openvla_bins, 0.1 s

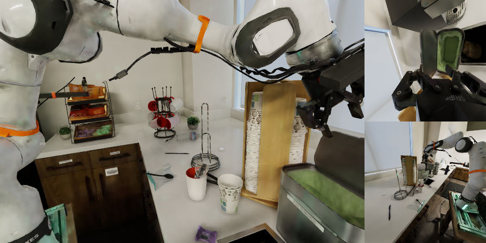R 370 9 410, 56 78 27, -82 57 7, 75. Camera 511, -5 -96 -26

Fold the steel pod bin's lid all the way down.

135 134 129 128 127 129 215
